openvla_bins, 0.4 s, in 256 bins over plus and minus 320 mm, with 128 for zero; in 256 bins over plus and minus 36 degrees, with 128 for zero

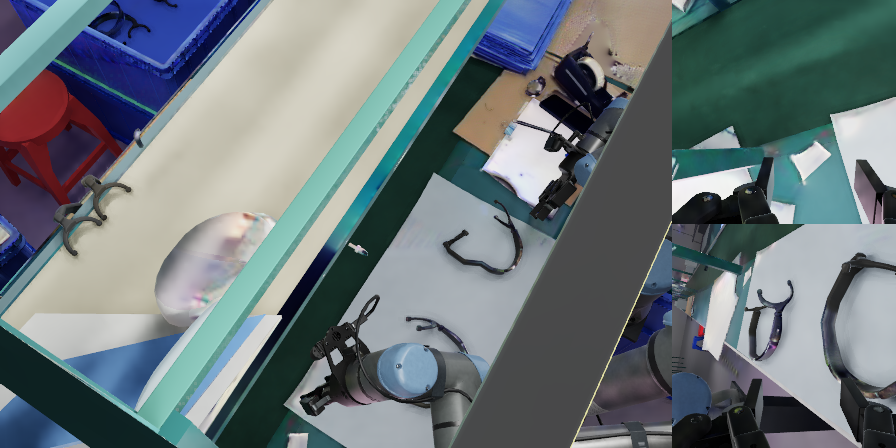R 471 -21 1565, -63 77 10, 5 -8 100, 54. L -32 302 1213, -46 31 83, 71 -44 55, 55. Camera 1555, 0 -43 -90

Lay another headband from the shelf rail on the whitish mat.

128 128 128 128 128 128 158 115 134 160 82 130 169 158
